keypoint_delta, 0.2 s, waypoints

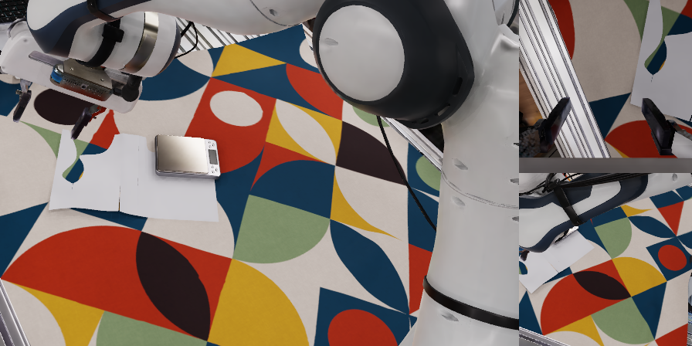R -188 638 687, -36 93 -9, 90 38 21, 81. Camera 793, 17 69 71, 97 -24 0

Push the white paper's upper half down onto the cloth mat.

done
